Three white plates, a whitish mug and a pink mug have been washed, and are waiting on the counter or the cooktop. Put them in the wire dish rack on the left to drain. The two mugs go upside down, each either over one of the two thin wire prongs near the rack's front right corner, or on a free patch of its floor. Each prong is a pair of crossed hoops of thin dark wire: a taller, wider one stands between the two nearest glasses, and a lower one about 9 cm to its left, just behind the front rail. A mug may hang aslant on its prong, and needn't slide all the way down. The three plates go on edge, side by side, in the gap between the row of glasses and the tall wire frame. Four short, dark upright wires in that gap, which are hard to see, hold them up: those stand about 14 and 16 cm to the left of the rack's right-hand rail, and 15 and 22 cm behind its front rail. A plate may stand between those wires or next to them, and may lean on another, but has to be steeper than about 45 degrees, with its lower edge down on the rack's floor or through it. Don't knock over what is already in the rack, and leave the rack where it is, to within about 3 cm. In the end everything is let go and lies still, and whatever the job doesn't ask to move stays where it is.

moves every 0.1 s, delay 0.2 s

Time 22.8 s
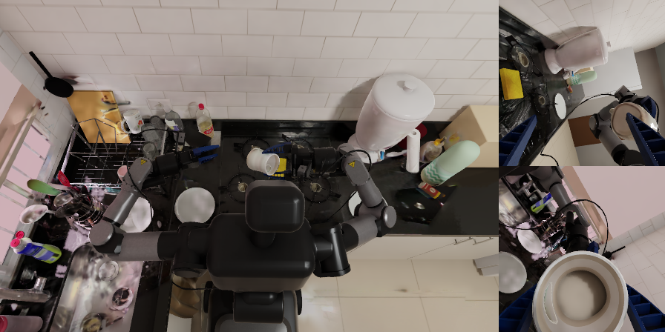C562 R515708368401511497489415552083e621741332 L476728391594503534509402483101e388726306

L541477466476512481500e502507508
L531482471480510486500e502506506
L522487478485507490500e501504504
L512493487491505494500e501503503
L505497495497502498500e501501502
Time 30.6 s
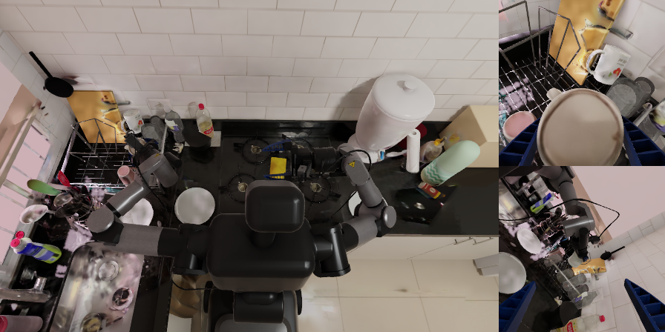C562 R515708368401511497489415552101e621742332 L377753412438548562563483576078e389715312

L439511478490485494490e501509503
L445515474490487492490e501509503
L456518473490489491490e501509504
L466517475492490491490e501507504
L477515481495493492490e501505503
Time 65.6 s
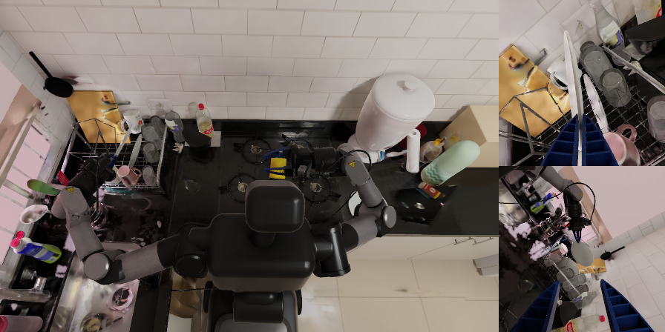C562 R515708368401511497489415552046e621742332 L361749399519543588582543461003e389729287

L499503524489491485498e498493535
L497500519489490486498e499490532
L495496515490489488498e500489528
L493494511491490491498e501488523
L493493508493492493498e501489519
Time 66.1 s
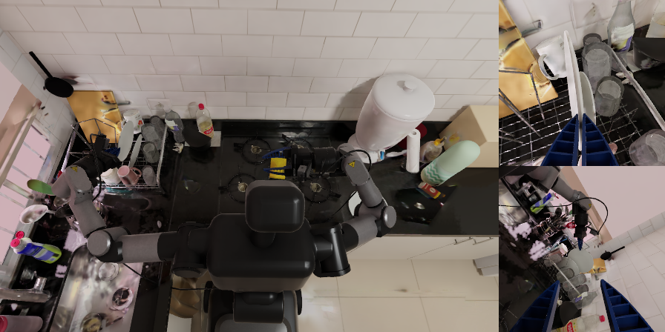C562 R515708368401511497489415552046e621742332 L360753410519556581595509471003e388726304

L494494505495493494498e501491513
L497496502497495496498e501495506
L499498500e500498502
hold
hold
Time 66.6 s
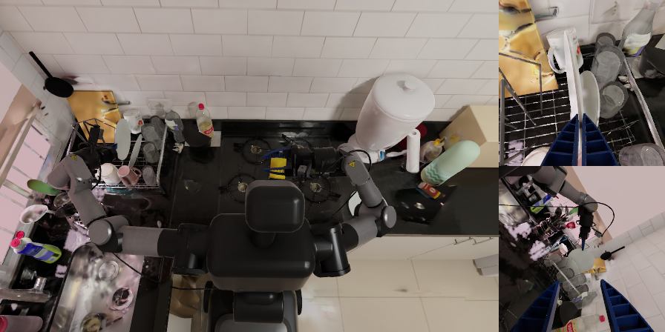C562 R515708368401511497489415552046e621742332 L358751413516562577598496483003e389722312

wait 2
L500503500
L500508500
L499511500
L499512500
L499511500
L499512499
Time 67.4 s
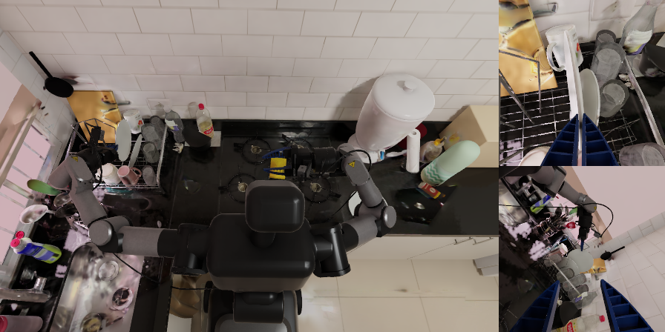C562 R515708368401511497489415552046e621742332 L358753413516562577598496483003e389724312

L499512499
L500511500
L500511500
L500511500
L499511500
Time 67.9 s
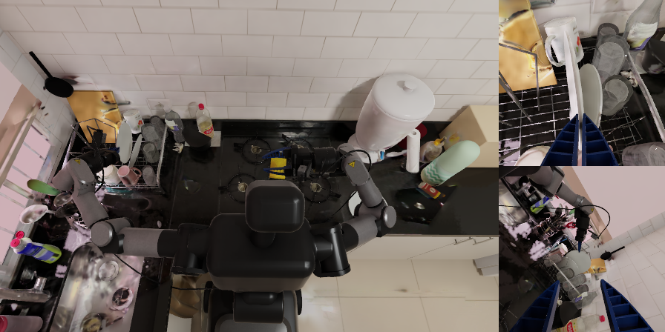C562 R515708368401511497489415552046e621742332 L358759413516562577598496483003e389726311

L499511500
L499512499
L500512500
L500512500
L500511500
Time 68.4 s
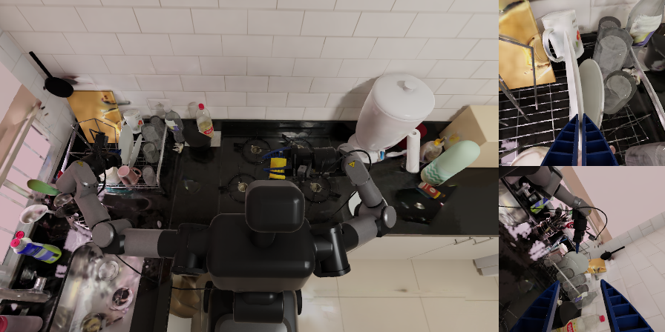C562 R515708368401511497489415552046e621742332 L357763413516562577598496483003e389729311

L500512499
L499512499
L500512499
L500512500
L500512500
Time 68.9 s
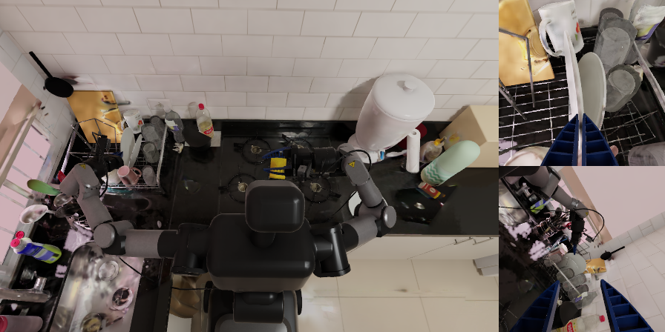C562 R515708368401511497489415552046e621742332 L358768413516562577598496483003e390731311

L500511499
L501509499500501501498
L501509499
L501509500
L501508500500500501498
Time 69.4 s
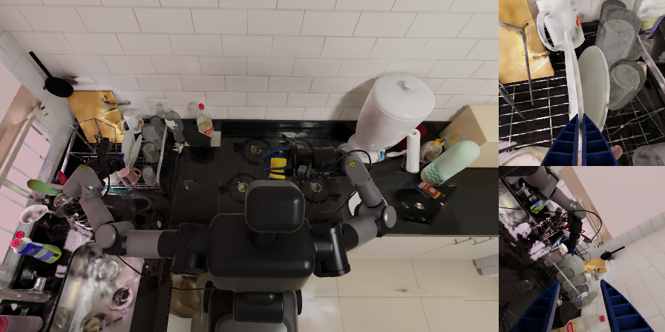C562 R515708368401511497489415552046e621742332 L357772413515562577598497483003e390733311

L501508500e499501495
L501507499
L501507498499500501498
L501506499
L501505500
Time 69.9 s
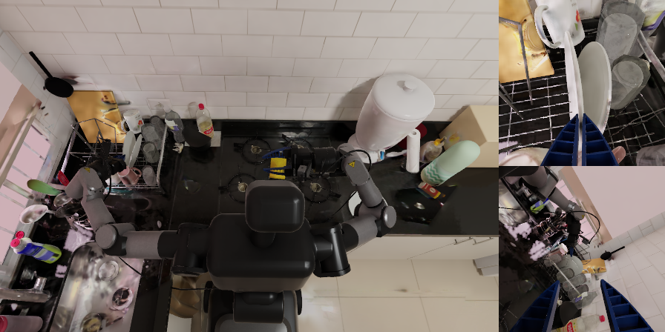C562 R515708368401511497489415552046e621742332 L357775413514562577598499483003e390734310

L501505500500500501498
L501506499
L501506499500500501498
L501506499500500502498
L501507499
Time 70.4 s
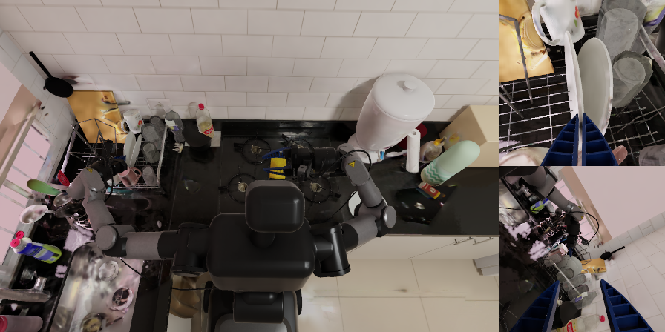C562 R515708368401511497489415552046e621742332 L358777413513562577598501483003e390735309

L501507499
L501506499499500501498
L501505499
L501504499
L500503499
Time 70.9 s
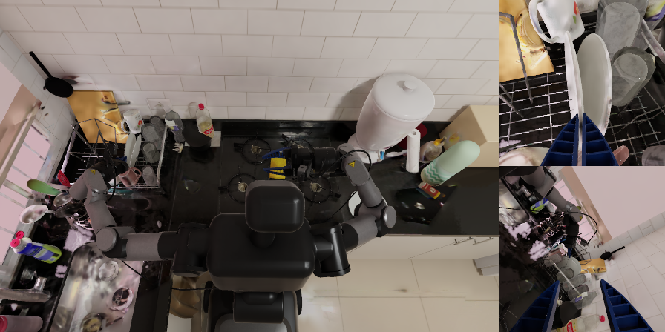C562 R515708368401511497489415552046e621742332 L358778413512563577598503483003e390736308

L500503499
L500503499
L500502499
hold
hold
L500501500500500500514
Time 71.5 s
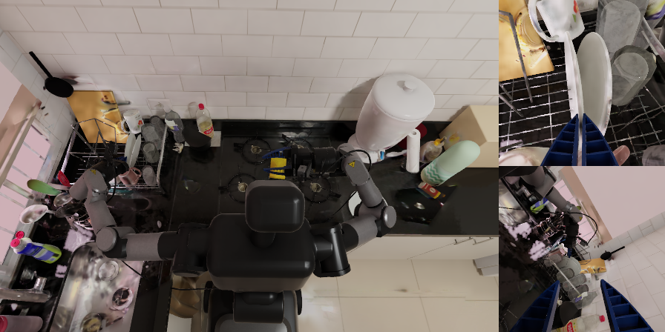C562 R515708368401511497489415552046e621742332 L358779413511563577598503483003e390736307

L500501500500500500508
L499490487
L497478474
L496483480
L498495493
hold
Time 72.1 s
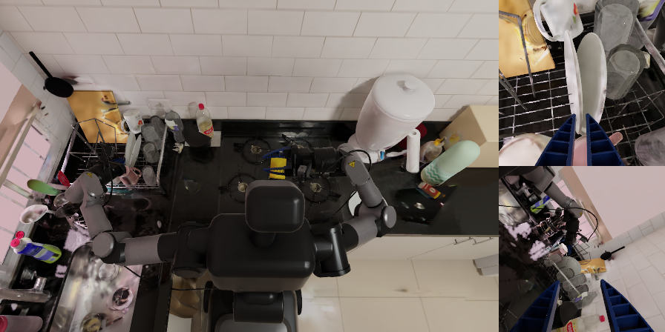C562 R515708368401511497489415552046e621742332 L357774407512563577598503483011e389734302

hold
hold
L500480495500500500535
L499462490500500500535
L497451490501500501523
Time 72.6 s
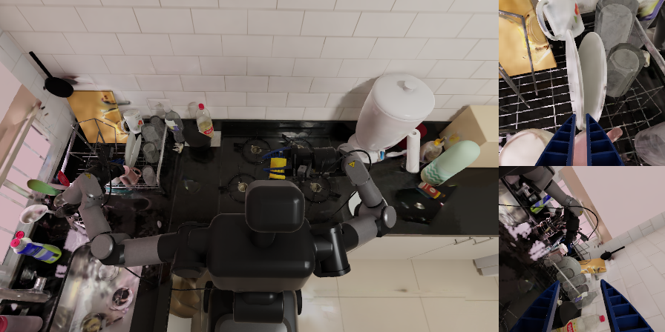C562 R515708368401511497489415552046e621742332 L357773406512563577598503483017e389732301

L497453488500500501505
L498472493
L499490499
hold
hold
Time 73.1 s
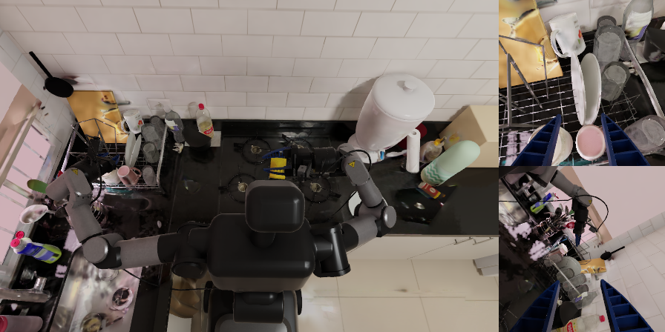C562 R515708368401511497489415552046e621742332 L356754402511563577598504483045e388724298

R502500502500501501500e500502499
R507501510501503503500e500507495
R514503521503506505500e499514489
R523507533503510507500e498521482
R534512542504514509500e497527474
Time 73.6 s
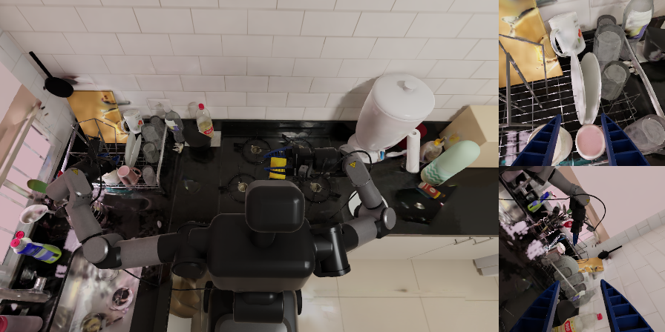C562 R517708370400508500493414550046e621744330 L356754402511563577598504483045e388724298

R546521548504518509500e496531466
R559532552504523508500e494532458
R573544550504527505500e492531450
R586558544502530502500e490527443
R598571532500533498500e487523437
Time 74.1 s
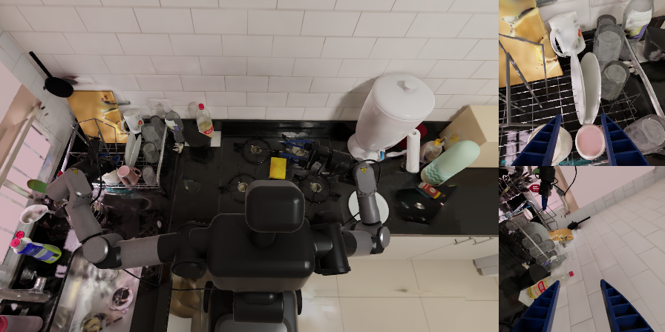C562 R539719392405494530518409539046e618757314 L356754402511563577598504483045e388724298

R608583515498535494500e483517433
R614589495496535490500e480510431
R616593473493534486500e477502432
R614591450490532483500e475495434
R607584431488529482500e473489439
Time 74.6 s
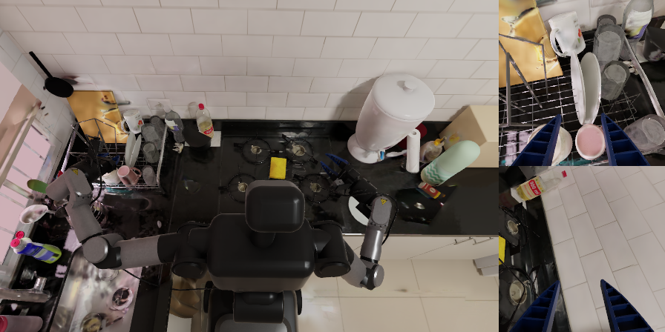C562 R590757399436503577524406524046e610766284 L356754402511563577598504483045e388724298

R596573418487526481500e473485445
R583561411486523482500e473482452
R568547412486519484500e476481460
R552533421487515487500e480483469
R537521438490511490500e484486478
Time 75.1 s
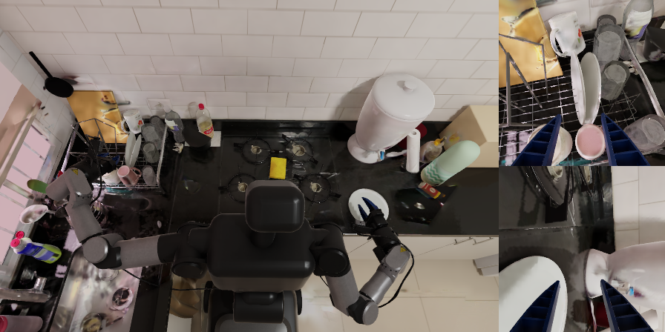C562 R637794362483535592505407536046e597761257 L356754402511563577598504483045e388724298

R522511462494506494500e491491488
R509504484497503498500e497496495
R502501496
hold
hold
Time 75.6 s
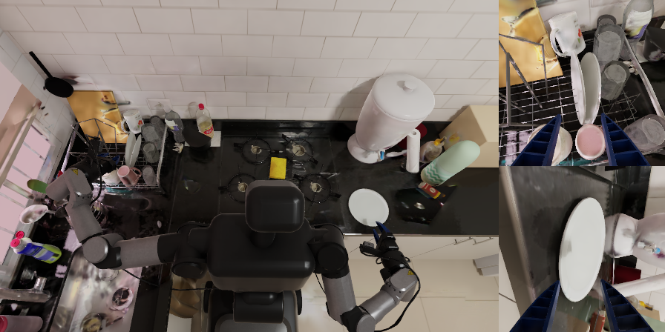C562 R650802341499547588500412547046e591756248 L356754402511563577598504483045e388724298

hold
R500505503e500503503
R498514508e500508507
R496517510e500509508
R497510506e500505505
R499503502
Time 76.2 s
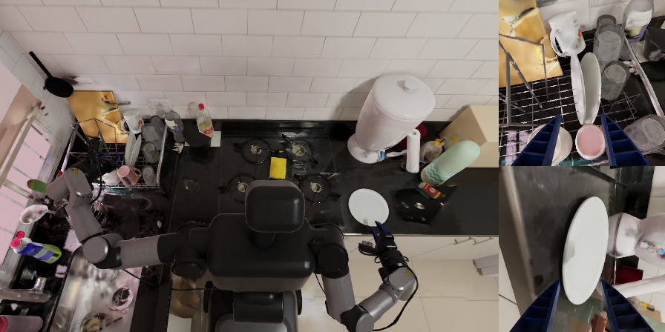C562 R650805342500547588500412547046e590757249 L356754402511563577598504483045e388724298

hold
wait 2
R500502506e502502503
R500502516e505504506
R499501520e507504507
R497500512e504502504
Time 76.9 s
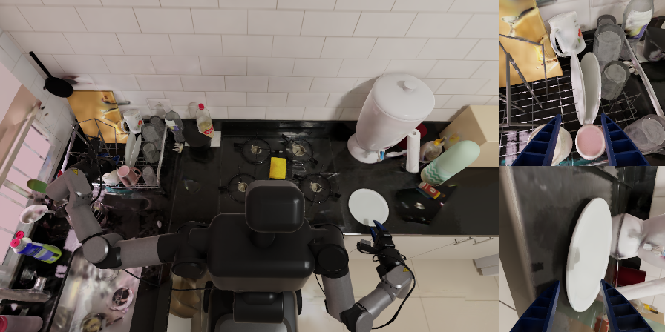C562 R650807345500547588500412547046e590759251 L356754402511563577598504483045e388724298

R498500504
hold
hold
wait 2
R499500501500499500460
R499500500500499500460
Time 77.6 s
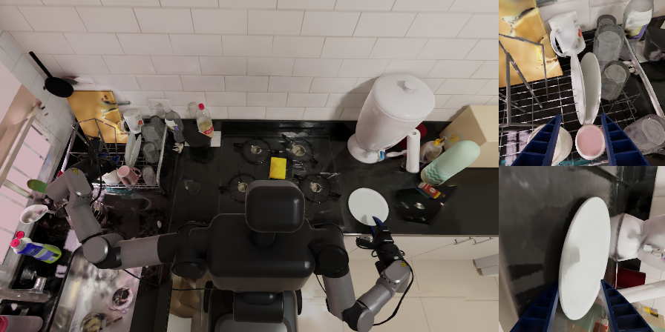C562 R650807348500547588500412547046e592759252 L356754402511563577598504483045e388724298

R500499500500500500468
R500499500500500500488
R500499500500500500495
R500499500500500499495
R500482500500500499495
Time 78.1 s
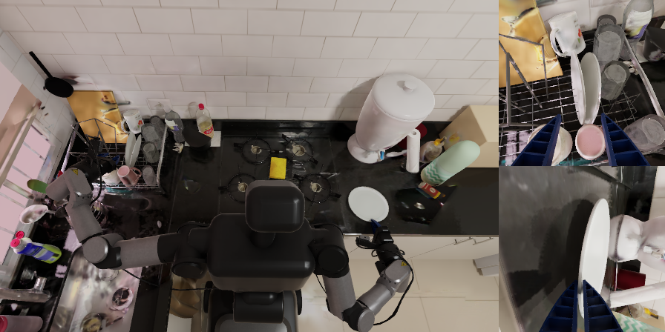C562 R649807349499547588500412547005e592759252 L356754402511563577598504483045e388724298

R500465500
R501455499e508475484
R502455499e509474484
R501454499
R501453500
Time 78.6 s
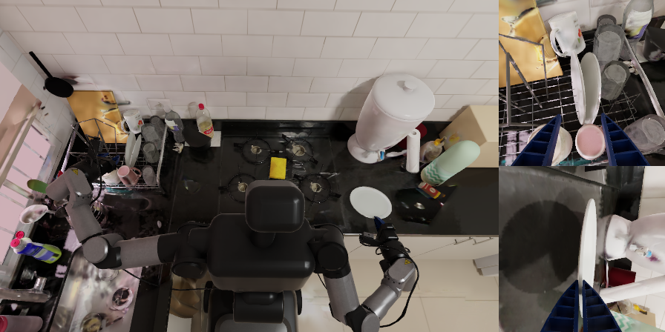C562 R649794349499547588501412547003e594753248 L356754402511563577598504483045e388724298

R501471500
R501490500
hold
hold
hold
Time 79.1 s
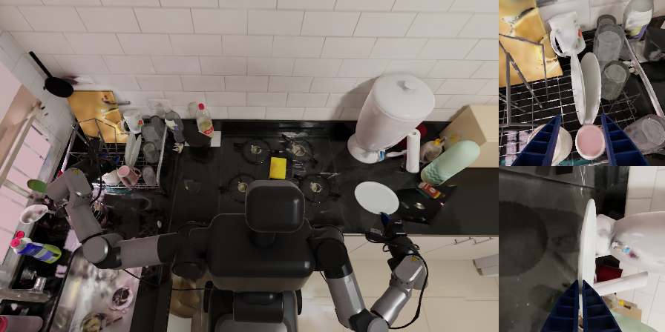C562 R649781349500548588500412548003e597746245 L356754402511563577598504483045e388724298

hold
R492495512503497502497e504502504
R467484541508489506497e516507514
R432469573513479511497e530513529
R397449590517469514497e541515545
R370431585518461516497e547513558
R416454547511475510497e529506539
R410450529509473509497e528501543
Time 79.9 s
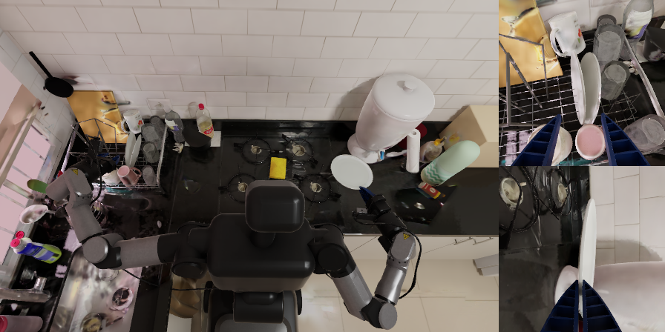C562 R619765378463527589503404529003e608749256 L356754402511563577598504483045e388724298

R382434519509464512497e534495559
R410449508507472508497e524495545
R422459492504475505497e519490542
R411454479501470506497e521482550
R407452466501467503497e521476554
